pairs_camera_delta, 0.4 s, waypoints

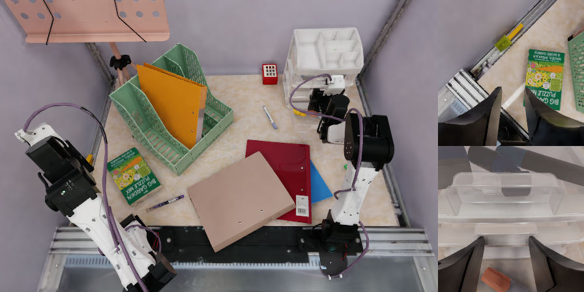R 402 -202 1072, 4 -79 61, 100 1 -5, 62. L -397 59 734, -54 -21 81, 72 -62 32, 30. Camera 937, -4 -50 -87

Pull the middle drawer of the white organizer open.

R: position x=+2 y=+43 z=-25 rotation rx=+0.5 ry=+0.2 rz=+0.1 grip=+19 | L: position x=+0 y=+0 z=+0 rotation rx=+0.0 ry=+0.1 rz=+0.0 grip=-1
